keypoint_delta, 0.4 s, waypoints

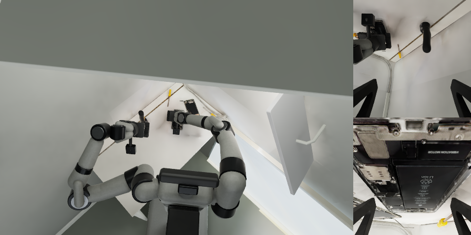R 35 1229 667, 6 87 50, -99 1 11, 89. L -168 926 443, 10 84 54, -99 4 11, 89. Camera 1245, 2 88 47, 100 -2 0

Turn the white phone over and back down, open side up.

R500501500495500500504500499 L500500500504500500496500500
